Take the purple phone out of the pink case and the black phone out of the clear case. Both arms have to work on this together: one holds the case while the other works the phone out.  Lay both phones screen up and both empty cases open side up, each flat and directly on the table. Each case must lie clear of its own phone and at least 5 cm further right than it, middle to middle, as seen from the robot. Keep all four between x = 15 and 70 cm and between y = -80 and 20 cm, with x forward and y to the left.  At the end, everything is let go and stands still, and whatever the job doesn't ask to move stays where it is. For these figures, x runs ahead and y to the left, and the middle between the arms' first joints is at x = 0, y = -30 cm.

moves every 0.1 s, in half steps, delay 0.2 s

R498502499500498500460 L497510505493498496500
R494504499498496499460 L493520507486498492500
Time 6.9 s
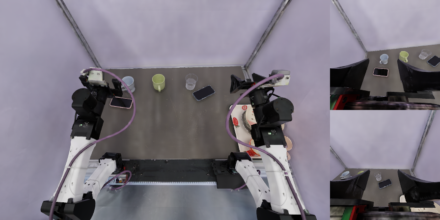C561 R576614354488477597598514515091 L432624360508500600599512492090

R486510496498490496460 L488538516476494483500
R477514495497484493485 L483544520468492476500
R469520493495478492490 L481544523463490468500
R463524491496476491500 L483542524463490465500
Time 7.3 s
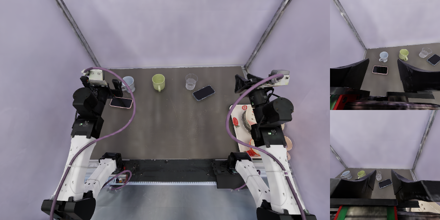C561 R575615354487477596598514517044 L431629361506507600599508493090

R458526488496472491500 L485544521463488465500
R456526487495470490500 L488540516464488464500
R458524488496470488500 L489538517464486464500
R456522487496470488500 L488538519465484462500
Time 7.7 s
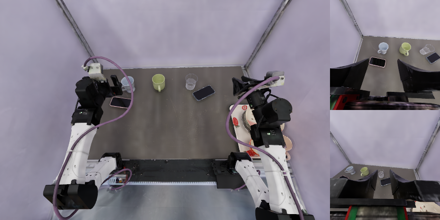C561 R572618353479480596596512524039 L428639366502526596600496499090

R455526489496468488500 L487540520465482462500
R455530489496468488500 L486542519467480463500
R457530490496468488500 L486540519465478465500
R457532490495470490500 L488538519467476466500
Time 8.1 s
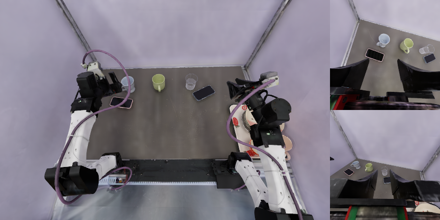C561 R566621351464483592592508538039 L424650369499547588597480512090

R457530490496470491500 L487538520467474466500
R459532491496470491500 L486538519467474466500
R459532491496470491500 L483538520467470466500
R458528493499468490500 L484538518466470467500
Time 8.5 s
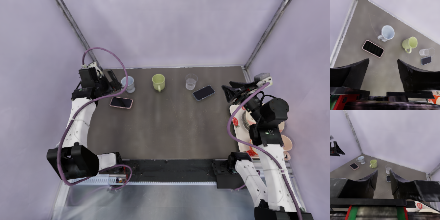C561 R561625350452487587587506549039 L422659372498564577591470528090

R457524490499468490500 L487538518466470467500
R455522489501466491500 L487540518468468468500
R454520488503466492500 L485540517467466470500
R452520487503466492500 L485542517467466470500
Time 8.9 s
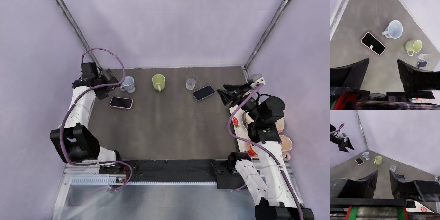C561 R556630349441492580580506559039 L419667376497577564581465546090

R453522485503466492500 L485540517466464472500
R453520485503466492500 L485542517466464472500
R456520484504466493500 L487548513464462471500
R455522486504466493500 L487552513463462472500
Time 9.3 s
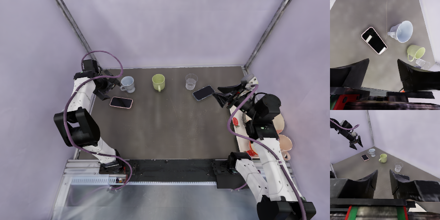C561 R551633347430495572571505570039 L416676379498587549568465564090

R456522484503466495500 L486560510462460474500
R454520483503466495500 L486564510462460474500
R455520482503466495500 L488566509463460477500
R457518483503468495500 L488560509464462478500
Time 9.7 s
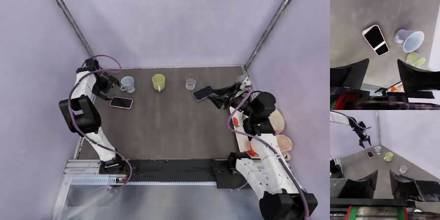C561 R545637346421497561561505579039 L414686383501594533552472580090

R467514484505474496500 L493540503473470483500
R473512486505478496500 L496530500476472485500
R477508488507482497500 L497522498477476488500
R477506488507482497500 L494520501479478489500
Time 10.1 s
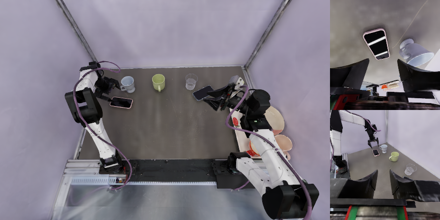C561 R541640345414499551551505586039 L412697385505598518537482591090

R479506489506484499500 L494522501480480490500
R483506489504486498500 L496520491480482490500
R485506491504488498500 L497514489482484491500
R486504492504490498500 L498508492486486492500
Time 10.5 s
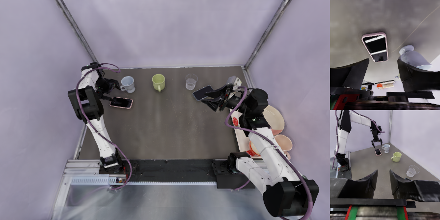C561 R539641344412500547547504588039 L411701387506599512529487595090

R486504492503490499500 L499508494486486492500
R486504492503490499500 L499510494485486493500
R488502493503492499500 L499508494487488494500
R488502493503492499500 L501502491490492494500
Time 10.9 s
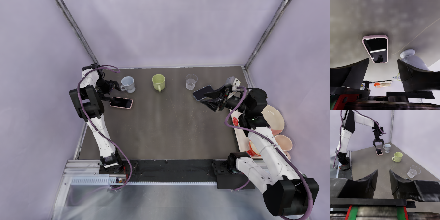C561 R538641344411500545545504589039 L410704387508599507523491597090

R490502494503494499500 L502498489491494495500
R490502494503494499500 L502494489493494496500
R491502495503494499500 L501492491493494496500
R494502494 L501494491493496496500
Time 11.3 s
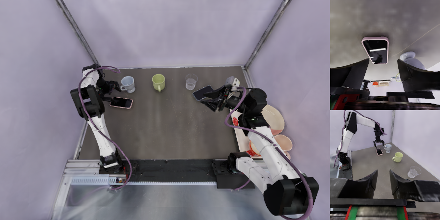C561 R537641344410500544544504590039 L410705388508600505521493598090

R498502496 L501494491495496497500
R498502496 L501498491
L503500492
L503500495
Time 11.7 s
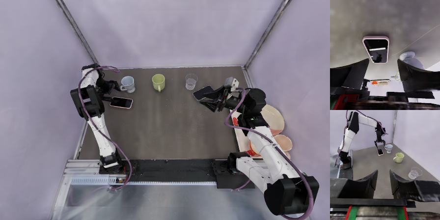C561 R537642343409500542542503591039 L410704387509599504519494598090

hold
hold
hold
L498504496
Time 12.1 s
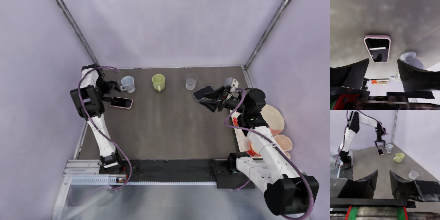C561 R536642343409500541541503591039 L410704387510599503518495598090

L497508493
L494514487
L489516484
L487516487
L487510494508500503500
L488508504510502504500
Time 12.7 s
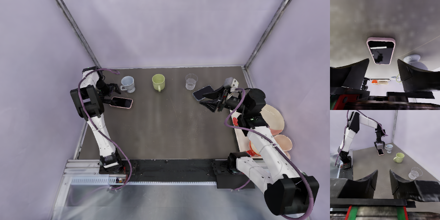C561 R536642343409500541541503591039 L410708383511599499517499598090

L492506509512502503500
L493496515512504503500
L495500511511504502500
L495498511510504504500
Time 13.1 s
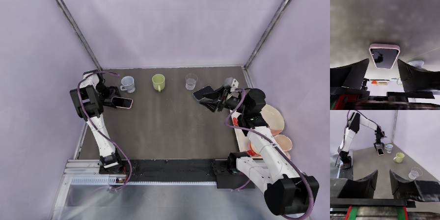C561 R536642343409500541541503591039 L409713382511599498516500599090

L495504509510504504500
L497504505508504503500
L495506504508504503500
L496504507508504503500
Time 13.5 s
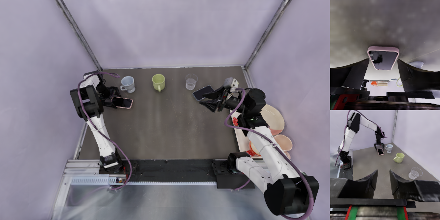C561 R536642343409500541541503591039 L409714383511599500516498599090

L496502507508504503500
L495500504505504503500
L496500502505504503500
L496500502505504503500
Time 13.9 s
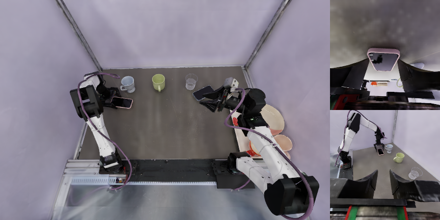C561 R536642343409500541541503591039 L409715382512599500516498599090

L496500502505504503500
L496500502505504503500
L496500502505504503500
L496500502503504502500
L496500502
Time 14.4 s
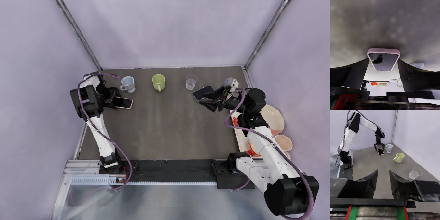C561 R536642343409500541541503591039 L409715382512599501516497599090

L498500503
L498500503
L498500503
L498500503
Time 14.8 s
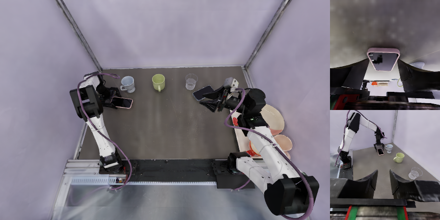C561 R536642343409500541541503591039 L409715382512599501517497598090

L498500503501500503469
L498500503501500503469
L497500505502500504477
L498500503501500503485
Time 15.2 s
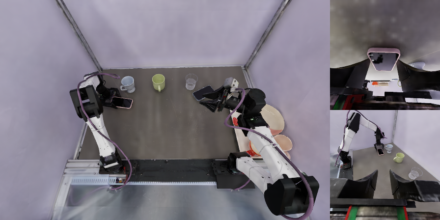C561 R536642343409500541541503591039 L409715382512599501518497598079

L498500503501500503485
L498500503501500503485
R497500501504498498500 L499488502502502501490
R494500501509496496500 L503478499
R489500503522494495500 L520462491504512493490
R483500504533490492500 L538446484508524486490
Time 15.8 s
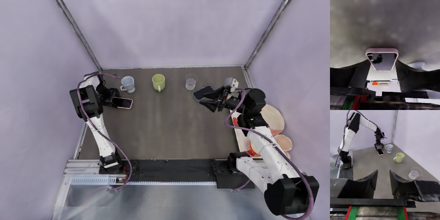C561 R536642343409500541541502591039 L409715382512599502518496598075

R481498505542488489500 L557432472511534479490
R478494505550488488500 L574420464512542472490
R479490503554488489500 L593408463514546466490
R478490501554488489500 L605404464515548460490
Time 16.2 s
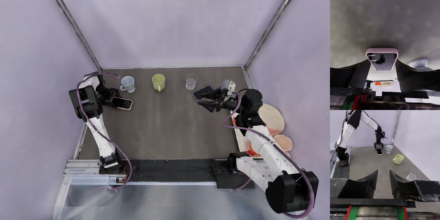C561 R534644344407499538538492592039 L410714381513599503526494596075

R480488502556488490500 L609404457515548457490
R477484502557486491500 L609408450513548456490
R477488502557486491500 L608408447511548455490
R477488502557486491500 L608406447512548454490
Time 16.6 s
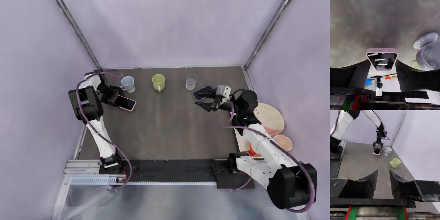C561 R531645344406498533533474591039 L418707379522597506542484589075

R479488499556488493500 L610404448513548452490
R479484499558488494500 L610402443513546452490
R479488499558488494500 L610400443513546452490
R478488501558488494500 L611398442512544451490
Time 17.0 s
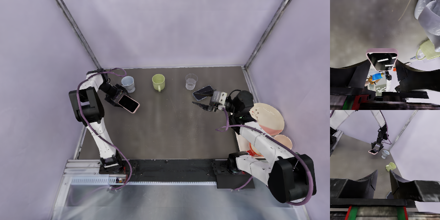C561 R527646345403495526525451583039 L431699373537593506560471575075

R478488498557488495500 L610398441513544449490
R478486498557490495500 L609398438511542448490
R478488498556490497500 L610398436512542446490
R479488499558490498500 L609394438512540446490
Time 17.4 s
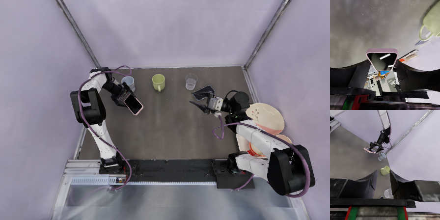C561 R524646346402493519519432571039 L442691369550586503569457558075

R479490499558490498500 L610392436513540445490
R479490499558490498500 L608390435511540444490
R479486496557490500500 L607390434511538444490
R479486496557490500500 L607388434510538442490
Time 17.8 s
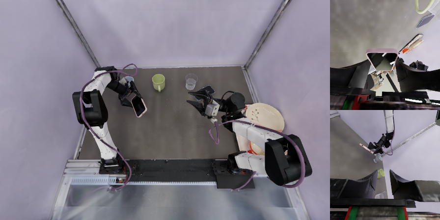C561 R521647346401492512514418555039 L454684364562578499572443539075

R486484496544494501500 L582402447504526451490
R486484496544494501500 L582398447505524449490
R486482496547492503500 L581394449507524448490
R487486499538494503500 L570400456505518454490
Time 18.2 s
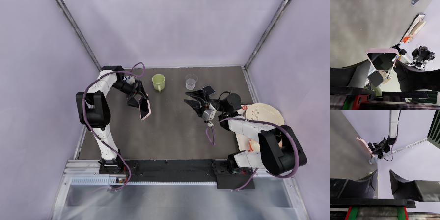C561 R518647346401490506511408537039 L465678358572569491569431521075

R486488500538494503500 L581392449505522449490
R485478498545494504500 L584386448505524447490
R487478499540494504500 L571396454503518453490
R482478503536494503500 L573390454504518451490
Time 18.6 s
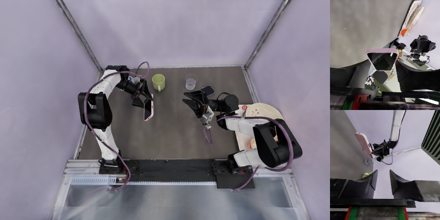C561 R516648346401490502510403523039 L473673355578561486562422510075

R478472505533496504500 L570388459504516451490
R475470506533496504500 L567386459505516449490
R480476506524498503500 L556396466501512456490
R477478511517500503500 L546402472501508461490
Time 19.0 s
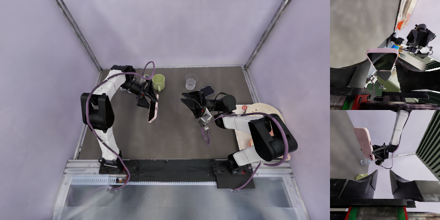C561 R514648346401489497510401511039 L481669350582553480554416500075

R474478515512500503500 L536406475500506462490
R471478517510500504500 L534408476499506464490
R473482521506504501500 L535408477499506464490
R476486523503506502500 L534410476498504466490
